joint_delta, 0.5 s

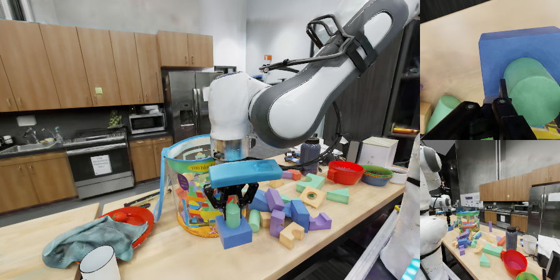R joints 9 -6 42 -138 4 134 76, 301 375 162, 0 -1 -100, 47 88 -1, 35. Camera 16 621 469, 80 -54 -27, -57 -82 -6

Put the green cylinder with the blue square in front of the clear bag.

R513661514562337552645465
